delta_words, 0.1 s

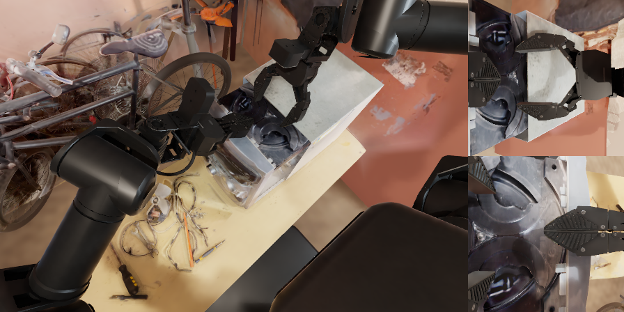R 94 522 361, -34 90 -27, -62 0 79, 99. L 32 481 310, 66 55 51, 60 2 -80, 0. Camera 816, 0 91 42, 100 0 0

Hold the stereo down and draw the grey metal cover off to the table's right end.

R right 7 away 7 tipaway 0 open 1 L left 8 down 15 near 4 tipnear 2 ccw 1 tipleft 1
